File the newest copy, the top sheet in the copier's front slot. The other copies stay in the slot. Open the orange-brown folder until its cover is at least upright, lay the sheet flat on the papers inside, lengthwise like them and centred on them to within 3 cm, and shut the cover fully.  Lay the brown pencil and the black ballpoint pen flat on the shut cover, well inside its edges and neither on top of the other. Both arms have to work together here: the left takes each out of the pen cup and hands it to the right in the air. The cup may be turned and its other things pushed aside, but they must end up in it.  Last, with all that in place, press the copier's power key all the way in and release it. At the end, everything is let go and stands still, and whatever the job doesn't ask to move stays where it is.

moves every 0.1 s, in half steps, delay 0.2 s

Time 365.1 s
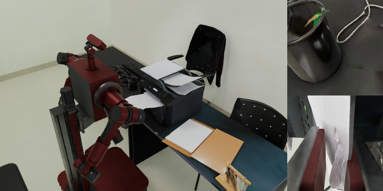C534 R479781618548511587492599492009e412775482 L455796740575540552544528415092e334800673

R471496400508498489493
R501498410505498489493
R506498450503500495493
R500502486
hold
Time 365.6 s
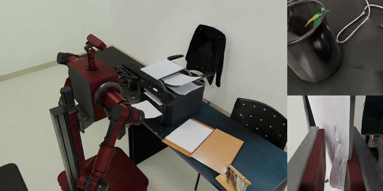C534 R471779594548500588501600499009e424769453 L455796740575540552544528415092e334800673

hold
hold
hold
R538494471502512497493
R577490440505524493493
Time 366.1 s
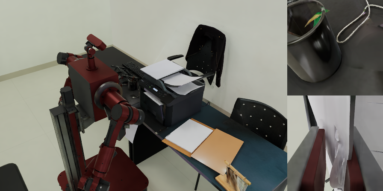C534 R471779594548500588501600500009e426768450 L455796740575540552544528415092e334800673

R603488429505526493493
R614484427506526495493
R622478432506522495493
R625478442505520493493
R631478454503516495493
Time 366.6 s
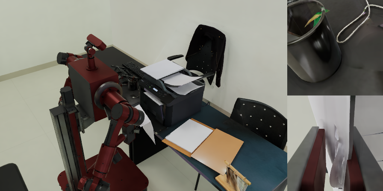C534 R494776578564494576505600504009e427766447 L455796740575540552544528415092e334800673

R633478462502512497493
R635478476502510497493
R639480489502508497493
R639484506
R638488517500502500493
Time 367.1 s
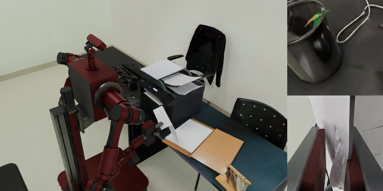C534 R529771568573490567509599505009e437774450 L455796740575540552544528415092e334800673

R635490535500500503493
R633492548499498504493
R628492562498496503493
R622492570498496503493
R616494578498492503493
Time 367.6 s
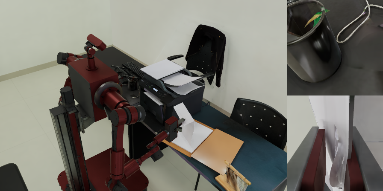C534 R565770576573492568506600505008e457794471 L455796740575540552544528415092e334800673

R614496584498488503493
R611498589495480504493
R606498593494474505493
R598504590493464507493
R589512588491454509493
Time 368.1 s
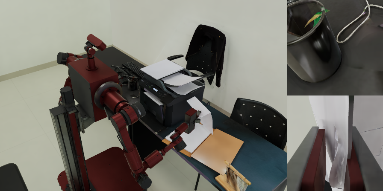C534 R597771601563499578500600501008e495800493 L455796740575540552544528415092e334800673

R556532550489456512493
R518546520488462516493
R477568484483474520493
R450578457479484522493
R441582441476492520493
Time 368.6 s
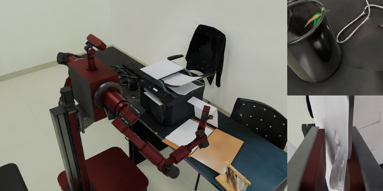C534 R607781612530515594489599488008e525790491 L455796740575540552544528415092e334800673

R440580440476496520493
R441576438476498520493
R442574436476500520493
R443572435478500516493
R443568435480500515493
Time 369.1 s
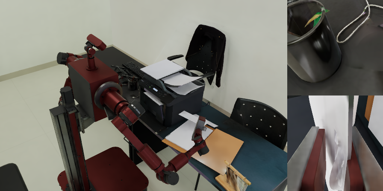C534 R591802596521539589470590468008e521787475 L455796740575540552544528415092e334800673

R447564437483500513493
R450560442489498509493
R454552447493500507493
R459546451494500505493
R466534461
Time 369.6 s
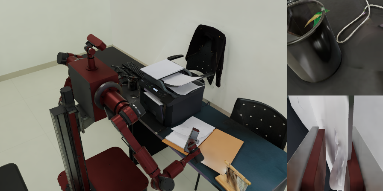C534 R578817582516552584462582457008e514785463 L455796740575540552544528415092e334800673

R475522470
R487510483
R496504495
hold
hold
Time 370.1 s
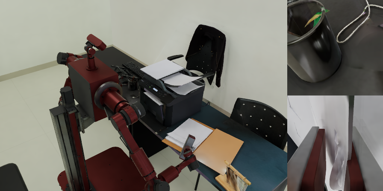C534 R571824574515555582460579454008e507783456 L455796740575540552544528415092e334800673

R503494502500500500515
R504490505500500500515
R488494486500500500505
R473496469
R464502440501506496500
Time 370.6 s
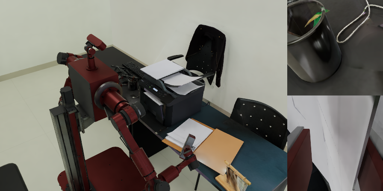C534 R572821574516554583461580455023e504782453 L455796740575540552544528415092e334800673

R462504419503510490500
R488516400505524479500
R516526391509536470500
R539530398513538468500
R558530406514538470500
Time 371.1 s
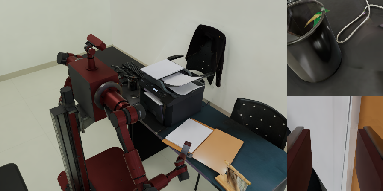C534 R568822556533548582468587462023e489777443 L455796740575540552544528415092e334800673

R553522432511532478500
R543516454509522484500
R524506477506510492500
R505502493
hold
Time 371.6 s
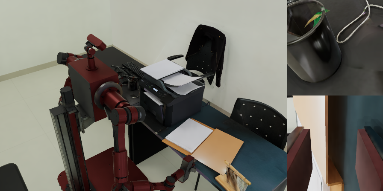C534 R579828536562531573481595476023e463786454 L455796740575540552544528415092e334800673

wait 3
R512500514
R522498528
R527496534
R528498533
R528500530
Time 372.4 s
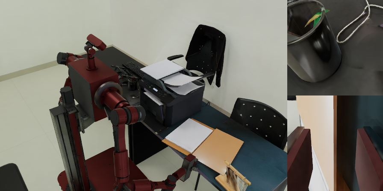C534 R582828540562530573481596478023e466788457 L455796740575540552544528415092e334800673

R526500526
R513490517486494482500
R500480507470486466500
R491476509461482455500
R489472512454480447500
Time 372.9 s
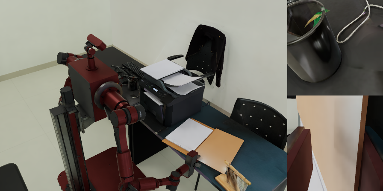C534 R588827546562530573490595470023e472791460 L455796740575540552544528415092e334800673

R487470511454478447494
R489468509454478447494
R486468510454478447495
R482466512454478445500
R480464515454478445500
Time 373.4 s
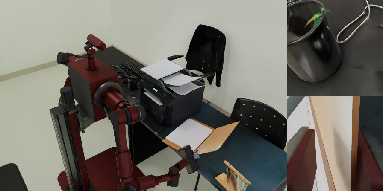C534 R585817550562530573546562436017e471789457 L455796740575540552544528415092e334800673

R477466518454480447500
R472468522454480445500
R470470525454478445500
R463478530454478447500
R460482535454478445500
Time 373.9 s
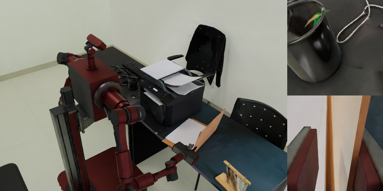C534 R579809554563529572574505433017e470786453 L455796740575540552544528415092e334800673

R453494542454478445500
R446504548454480445500
R443520548454480445500
R442530547452480446500
R449546540452480446500
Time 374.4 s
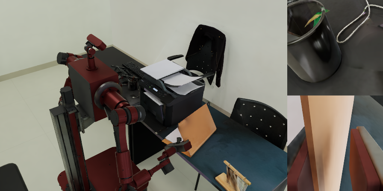C534 R567807565563528572571441462017e469785452 L455796740575540552544528415092e334800673

R454556536454478447500
R467564526456480451500
R480562518461482455500
R489550509471486465500
R495536504479490475500
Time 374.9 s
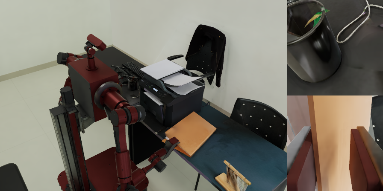C534 R555822574563529572536407507017e466787454 L455796740575540552544528415092e334800673

R499520502489496487500
R500506500
hold
hold
hold
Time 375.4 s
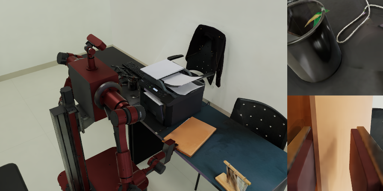C534 R554828574563529572520404520017e468788454 L455796740575540552544528415092e336801674

R491500489 L520494520502488518486
R481498479 L542488537505476538486
R472500470 L552476547501470543481
R472500467 L548476549497466542484
R477502471 L546476555486468540479
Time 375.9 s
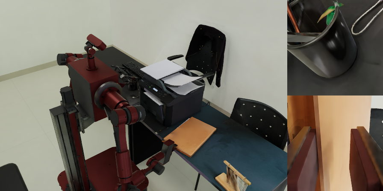C534 R551827571563528572519404520017e466786452 L461795747555555562548540422070e362801680

R480502476 L543480560478468538483
R489502487 L537480566467472533479
R496500495 L534484566459478527483
L528488567452488519486
L524490566446496513490
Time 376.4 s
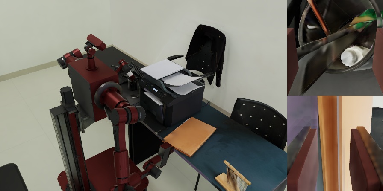C534 R547828566563528572520404521016e462782448 L470793761518580557553541425038e406790694

L518496564445502508500
L515500562448508504500
L508510547460508504500
L506514533472508502500
L503510517484504501500
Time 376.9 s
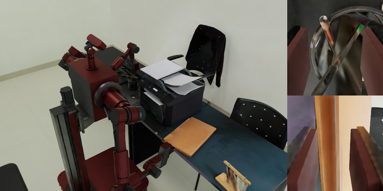C534 R547828566563528572519404520016e462782448 L474794776508599514549508413027e424764716

L501500506
hold
hold
hold
L500518497
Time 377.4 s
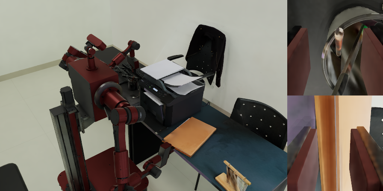C534 R547828566563528572519404520016e462782448 L474796780507600504546500411027e425758723

L499536494
L499546494
L501548496
L500538497500500500494
L500530500500500500494
L502518501500500500477
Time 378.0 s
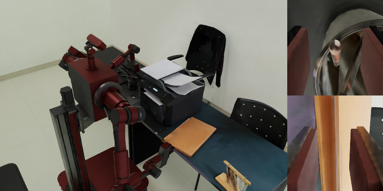C534 R547828566563528572519404520016e462782448 L475805779507600504546500411025e423761721

L500508500500500500478
hold
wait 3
L511478505
L522454511
L528434515
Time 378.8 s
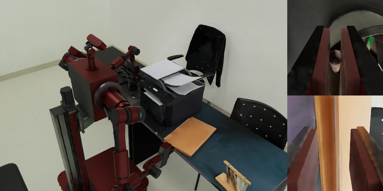C534 R547828566563528572520404520016e462782448 L475807779507600504547500411005e423761721

L532422518
L532412518
L528406515
L525402513
L522402514
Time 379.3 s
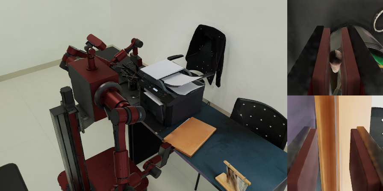C534 R547828566563528572520404520016e462782448 L483787783507600503546500411005e430748725

R496460512 L506434465503498492496
R494420523 L491466417505494486496
R481412543502492521500 L475508387509490474496
R472418563501486540500 L470518380512488462496
R465422576497484545500 L463530373509492457496
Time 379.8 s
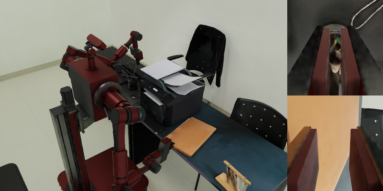C534 R545817570561530573523405520016e462783450 L484772773515599508549499413005e432747721

R458432583498482548500 L462530374507496453496
R451438585494484550506 L462534374499502453496
R448442586489486549506 L464534376495508455496
R444444585486490547506 L464534376486516458496e439570383
R441446586482492546500 L462534374479522460496e439552393
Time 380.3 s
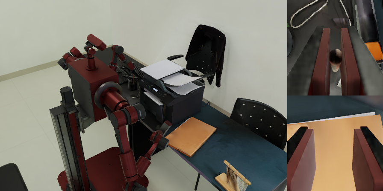C534 R534801590531556577559425530021e480794470 L475777741554583514549483414005e424779688

R437446585479498544505 L467532378470526466496
R432448584476502540500 L471530379462530470496
R429452582476506534500 L483522387457530474496
R426452580474510533500 L492518391454530479496
R423456580475516529500 L510506397453528483496
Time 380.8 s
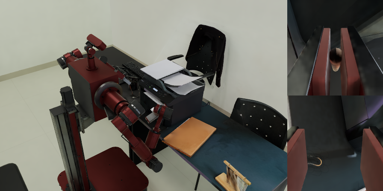C534 R517789611503577564583463541029e501799523 L467785709577560480518449416005e411790664

R422458582475520524500 L523496399452526485496
R421464579475524521500 L537486401450524487496
R419468579477524518500 L545480402448524490496
R422482577485518511500 L550482403462518495496
R426494575490514507500 L553486402475512497496
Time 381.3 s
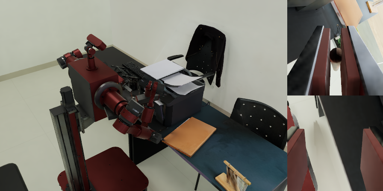C534 R496779634492590543597496526029e496784564 L474784679573527437489414451005e412787651

R449510557495508504500 L539498418487506498496e499482433
R466524540 L527508435e488490442
R486518520 L510508465
R495506504 L503502490
hold
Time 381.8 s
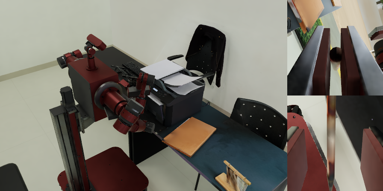C534 R485781646492592540598500520029e487778574 L483784661569518430485409462005e414783638

hold
R499522509
R497542518500502500500
R494544518500502500493
R497536515498500499493
R497522508500500500475
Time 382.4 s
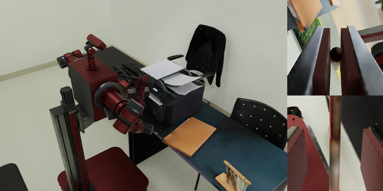C534 R483786649492591540598500519027e485780572 L483784660569517430485409462005e414782637

R500508503500500500477
hold
hold
hold
hold
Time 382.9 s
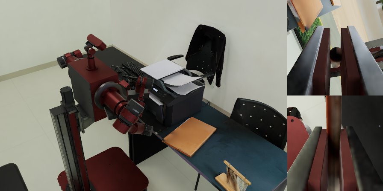C534 R483790651493591540598500518005e484782570 L483784660569518430485409462005e414782637

L498498503500500500519
L498496506500500500519
R517502463499502502496 L489484539500500500507
R534504426499504502496 L479472571
R559510404499512504496 L469466598505498513500
R576514397498520506496 L461464612509496526500
R589516399495526507496 L470468624513494537500
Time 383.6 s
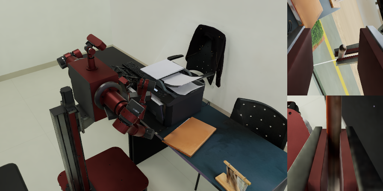C534 R488790641493592540599501516005e487785566 L479780671569520430488408462024e416784648

R594516403495528507496 L480476628513492547500e525484658
R600516409493528507496 L494484631517490549500e515476654
R603518414488530506496 L503490633518488547500
R609516420485532507496 L511494633516482546500
R612516426484532506496 L516496632514478542500
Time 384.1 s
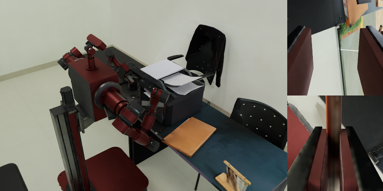C534 R512794615496593536599507492005e497791552 L474774703560552439526415453024e422781684

R620516439479532505496 L516502632512476535500
R625514449478532504496 L514504631511474530500e483460599
R630514470479530502496 L507508631508470523500e475464586
R633518487477528501496 L504514631504468518500
R625534511478524499496 L490522628499468512500
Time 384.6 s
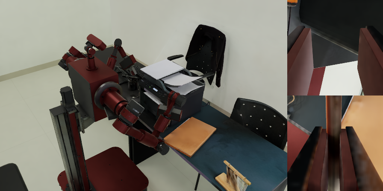C534 R543799599500598519593508463005e514788546 L478775737549576457562435455024e421769712

R615550528481522499496 L475528625497468508500
R583578532488514499496 L449542606495470504500
R555600530496504499496 L428550591492470501500
R526594516 L416558563493480500500
R510576507 L414564542496490499500
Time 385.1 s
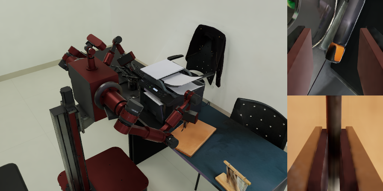C534 R573816604503600504584500446005e527780548 L469785771553579471578441480024e411766727

R502548501 L441560517497494500500
R498524499 L469554502
R500508500 L490532497
L496510499
hold
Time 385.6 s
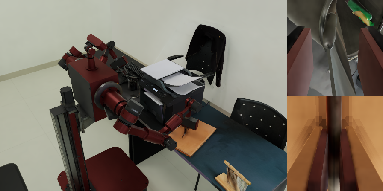C534 R574827605503600504584500445005e524782547 L456799775554579472579440485024e401773728

hold
hold
R500500500500500500518 L514518490
R500500500500500500518 L529536484
R500500500500500500506 L527538483
L521532488
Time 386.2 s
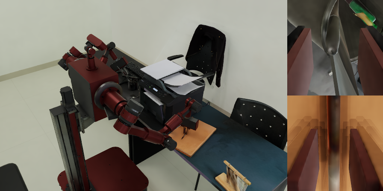C534 R574827605502600504584500445023e524782547 L459801774555578472578440486024e400774726

L512520494500500500476
L505508496500500500476
L501502498500500500493
L500502500500500500493
L500500500500500500493
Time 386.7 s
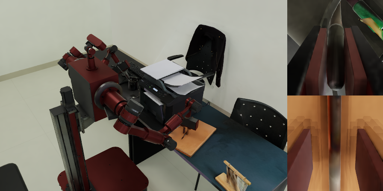C534 R574827605502600504584500445023e524782547 L462806773555578472578439485008e401776723

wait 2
R495472497 L487480505
R492444494 L470458511
R478432489504494501500 L463440518
R466430483509486501500 L461430524
R453436483514480500500 L459420530
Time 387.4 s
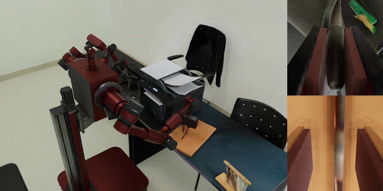C534 R571818603502600505585501447023e525782546 L457799774554579471579440485008e401773727

R444444485516476502500 L457414533
R435452491516472502500 L460412535
R431454497517470500500 L464414533
R428458508517468500500 L493422485507504497493
R429462513517466500500 L520430438512506497493
